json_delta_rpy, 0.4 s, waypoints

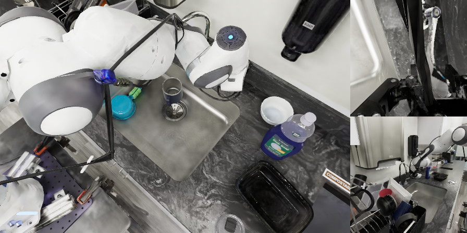R 785 -255 77, 40 -3 -91, 88 -25 40, 44. Camera 242 -416 781, 35 30 -89, 65 -76 0

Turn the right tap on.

{"arm": {"position": {"x": -39.7, "y": 22.3, "z": 5.6}, "rotation": {"roll": 3.1, "pitch": -0.6, "yaw": -7.3}}}
